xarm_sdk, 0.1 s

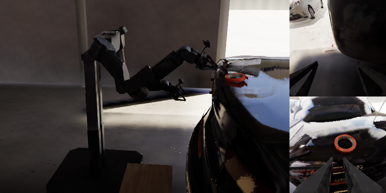R 756 -396 1155, 92 -8 -39, -12 -99 -6, 29. L 611 269 748, 85 8 -52, 2 -99 -13, 99. Base. Camera 602 -2054 1590, -12 93 -34, 99 12 0
right.set_servo_cartesian([756.2, -395.9, 1155.3, -171.3, -66.5, -14.6])
right.set_gripper_position(245)
left.set_servo_cartesian([610.6, 268.9, 748.3, -166.2, -57.9, -10.6])
left.set_gripper_position(840)
base.move(0.0, 0.0, 0.0)

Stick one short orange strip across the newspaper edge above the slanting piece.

right.set_servo_cartesian([731.8, -379.3, 1153.2, -172.9, -70.0, -9.6])
right.set_gripper_position(259)
